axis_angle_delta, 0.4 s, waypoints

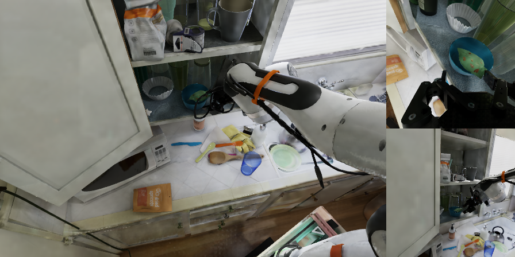R 625 -24 431, 64 34 -69, 61 -77 19, 79. Camera 171 317 1046, 49 -30 -82, -52 -86 0

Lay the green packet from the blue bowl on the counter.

position: 3.7 -0.1 0.5; rotation: 0.66 -0.07 -0.75 10.5; gripper: 7.9
